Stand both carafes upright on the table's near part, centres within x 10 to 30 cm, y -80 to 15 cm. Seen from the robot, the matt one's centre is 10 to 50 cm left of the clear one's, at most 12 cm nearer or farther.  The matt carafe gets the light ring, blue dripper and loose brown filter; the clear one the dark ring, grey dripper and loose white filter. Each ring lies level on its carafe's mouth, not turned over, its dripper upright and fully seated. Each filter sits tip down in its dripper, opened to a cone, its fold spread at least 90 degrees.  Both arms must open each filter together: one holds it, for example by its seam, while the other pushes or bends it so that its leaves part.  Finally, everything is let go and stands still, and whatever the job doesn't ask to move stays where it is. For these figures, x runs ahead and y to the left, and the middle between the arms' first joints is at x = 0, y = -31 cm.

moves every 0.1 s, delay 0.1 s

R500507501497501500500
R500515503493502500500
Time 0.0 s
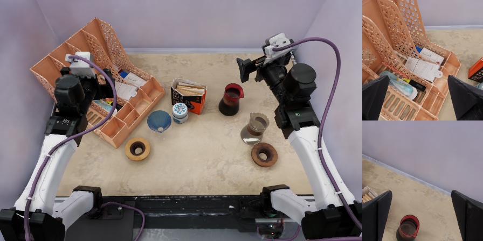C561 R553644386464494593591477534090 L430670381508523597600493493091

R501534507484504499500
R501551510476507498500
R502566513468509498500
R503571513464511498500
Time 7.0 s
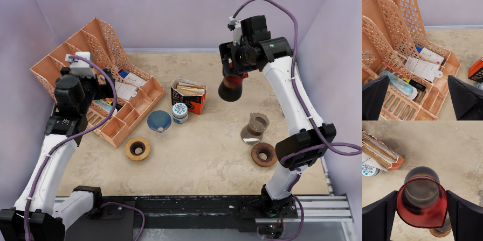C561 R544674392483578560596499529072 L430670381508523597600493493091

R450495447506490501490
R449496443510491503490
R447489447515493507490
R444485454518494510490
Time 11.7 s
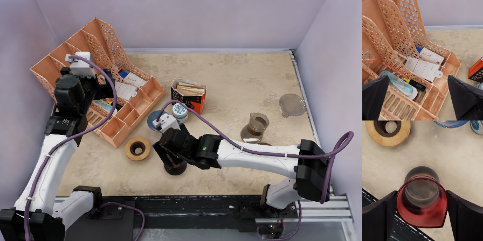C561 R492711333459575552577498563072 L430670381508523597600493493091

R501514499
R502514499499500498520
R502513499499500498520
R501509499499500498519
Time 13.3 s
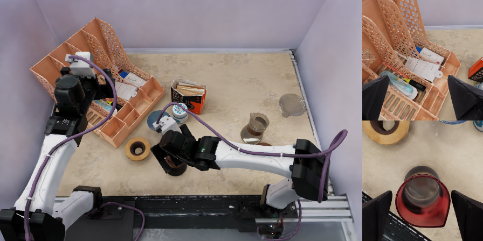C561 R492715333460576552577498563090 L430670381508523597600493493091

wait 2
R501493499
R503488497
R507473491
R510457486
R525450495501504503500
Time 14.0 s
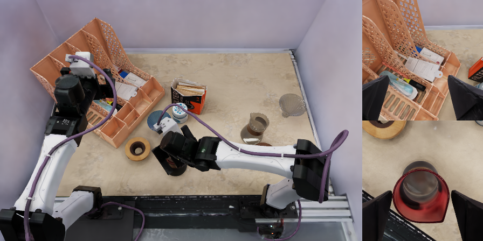C561 R494714331463578550577496564090 L430670381508523597600493493091

R540451507502509504500
R563465522501515502500
R578478532500520500500
R587489536499522498500
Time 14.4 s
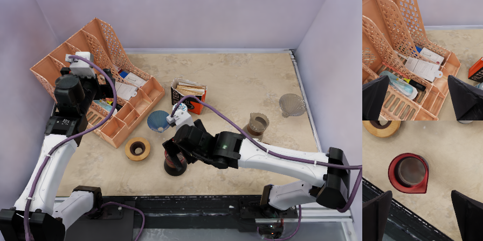C561 R505700332462575555582500558090 L430670381508523597600493493091

R590497532497520496500
R586498529497517496500
R583498527496515497500
R577503526496512499500
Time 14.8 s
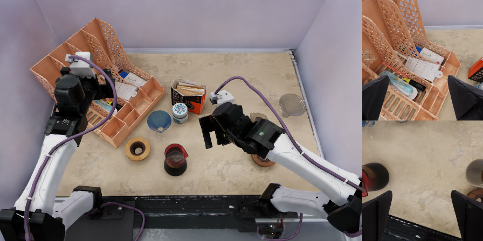C561 R534696345480575564595500531090 L430670381508523597600493493091

R571507527496509501500
R565514525497507501500
R561517526499506500500
R544514522500503500500
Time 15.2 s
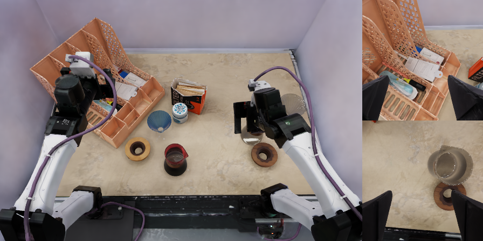C561 R561699353496578563600499508090 L430670381508523597600493493091

R531510519501501499500
R512504514502496500500
R502501511503494501500
R497499508503495501500
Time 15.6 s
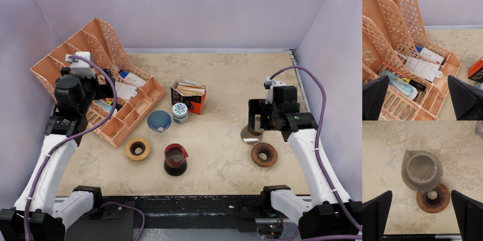C561 R573703356502579561600498501090 L430670381508523597600493493091

R497499508503496501500
R497499507503496501500
R497499507502496501500
R497499506502497501500
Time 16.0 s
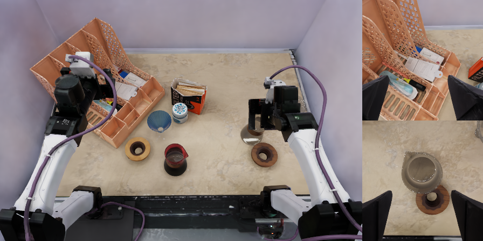C561 R573702357500579562600498503090 L430670381508523597600493493091

R498499504
R500499502
R500499501
hold
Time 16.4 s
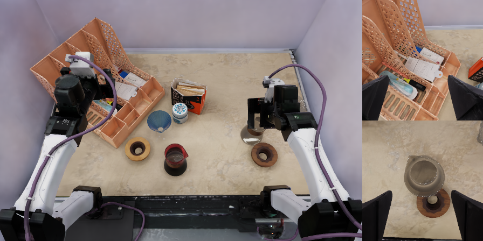C561 R572702359498578563600498505090 L430670381508523597600493493091

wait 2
R500502503501500500500
R500504507502500500500
R500513513503500500500
R501520518503500500500
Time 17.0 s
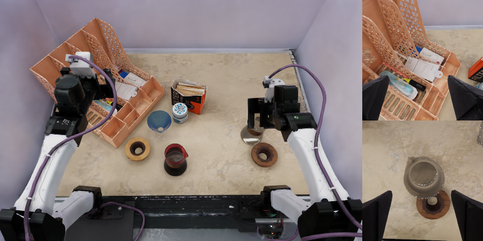C561 R572703359498577564600498505090 L430670381508523597600493493091

R501528519
R502529519501500500500
R501523514501500500500
R501516510501500500500
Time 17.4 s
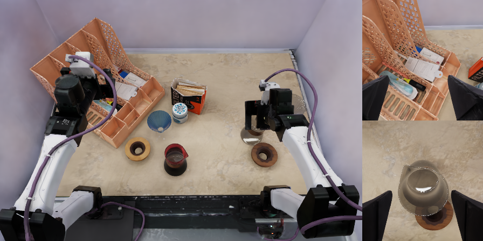C561 R572713363498578562600498505090 L430670381508523597600493493091

R501507507
R501501505
R501499504
R500500502
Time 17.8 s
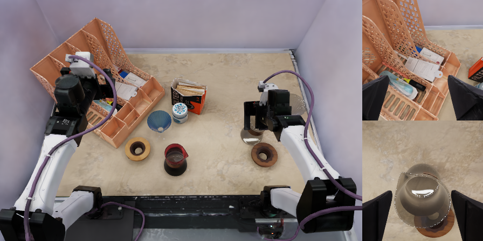C561 R573716364498578563600498505090 L430670381508523597600493493091

R500500501500500500460
R500501501499500500460
R500501501499500500460
R500501500499500500460
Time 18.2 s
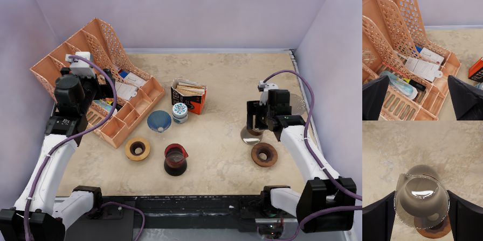C561 R573716365498577563600498505070 L430670381508523597600493493091

R500501500499500500460
R500501499499500500460
hold
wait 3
R500495499 L504506496497501501460
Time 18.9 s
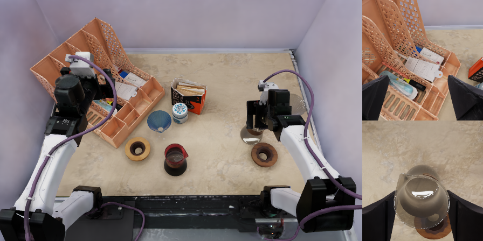C561 R572716365498577564600499505071 L430670381508523597600493493091

R500488499 L508513491494503502460
R495471496 L518531479486507505471
R490453493 L526546469480510507500
R470446484 L533562458473513510500
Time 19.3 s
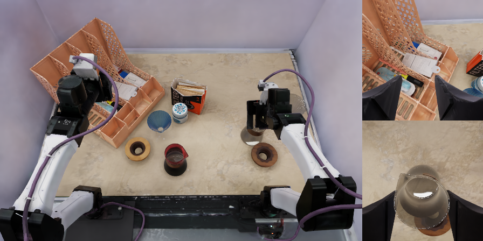C561 R572714364498579561600499505071 L433674379512529595599493490052

R452446476504502500490 L533573451469514512500
R448461468505504499490 L532577448467514514500
R458473467505509498490 L529579446466513515500
R474489478506513499490 L528579447466513516500
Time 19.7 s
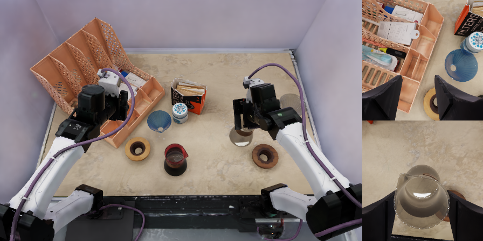C561 R556703357493580560599498514071 L446691366524554581596497474051

R482498488507513501490 L527579447465512516500
R489505497508512503490 L523571451469510514500
R494515499507510503490 L519561456472508512500
R498513500506508502490 L513548463478506509500
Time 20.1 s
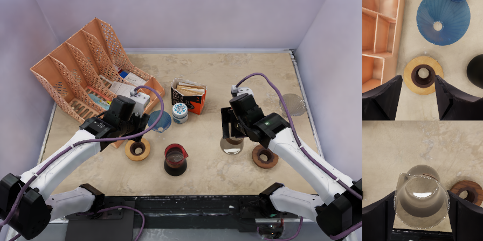C561 R548706350497580559600497509071 L458713352525580555591500458051

R498506502506506502490 L511539469481504508500
R498496506508505502490 L508529475486503505500
R499492508508505502490 L505522479488502504500
R500491508508504502490 L501514485492501503500
